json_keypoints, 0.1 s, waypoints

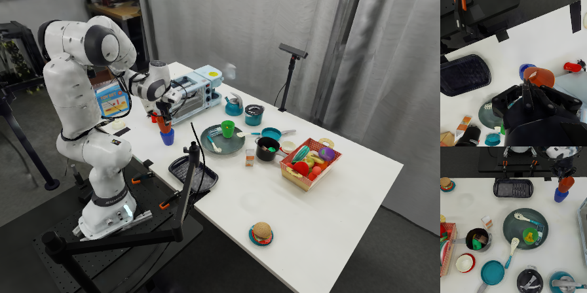R 421 201 163, 5 11 -99, 35 93 12, 4. Camera -199 -748 977, 55 51 -66, 68 -73 0
{"arm": {"points": [416.0, 187.3, 282.1, 417.3, 189.7, 161.5, 425.6, 211.6, 164.4]}}

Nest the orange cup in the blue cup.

{"arm": {"points": [421.0, 187.1, 227.1, 422.6, 191.7, 106.8, 429.5, 210.4, 109.3]}}
